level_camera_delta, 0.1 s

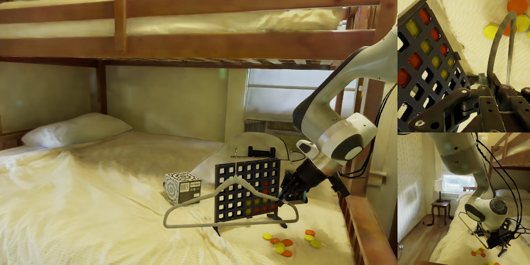R 273 380 780, -53 81 24, 3 30 -95, 8. Camera 506, 1 21 98, 100 -4 0

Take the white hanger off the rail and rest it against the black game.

R494491514503501502492
